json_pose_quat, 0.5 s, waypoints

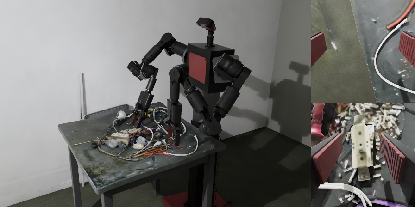R 446 17 54, 44 17 -88, 33 -94 -1, 49. L 372 453 132, -1 -3 -100, -3 -100 3, 86. Camera 939 1739 850, -32 -88 -34, -94 34 0
{"right": {"position": [0.446, 0.017, 0.054], "rotation": [0.047, -0.957, -0.161, -0.239], "gripper": 0.049}, "left": {"position": [0.372, 0.453, 0.132], "rotation": [0.014, 1.000, -0.013, -0.005], "gripper": 0.086}}

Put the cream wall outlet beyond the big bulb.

{"right": {"position": [0.454, 0.016, 0.027], "rotation": [0.046, -0.956, -0.163, -0.239], "gripper": 0.051}, "left": {"rotation": [0.014, 1.000, -0.014, -0.005]}}
